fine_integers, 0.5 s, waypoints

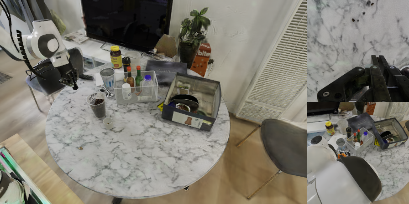R 469 287 130, 3 -13 -99, 95 30 -1, 8. Camera 131 -473 735, 59 41 -70, 59 -81 3
46871,28656,13024,17932,24546,-1329,804

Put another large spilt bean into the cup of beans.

48850,14333,18157,15094,27218,-178,0
